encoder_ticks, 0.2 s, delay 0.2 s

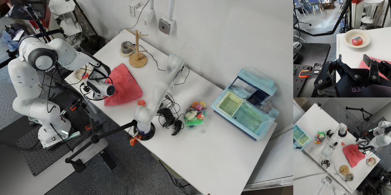R joints 35 21 -36 -147 74 110 21, 338 158 101, -18 79 -59, 98 14 -12, 71. Camera 194 -710 1355, 29 35 -89, 77 -64 0
2447,2288,1637,372,2889,3297,2291,71

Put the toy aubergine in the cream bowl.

2359,2337,1596,367,2871,3232,2240,71
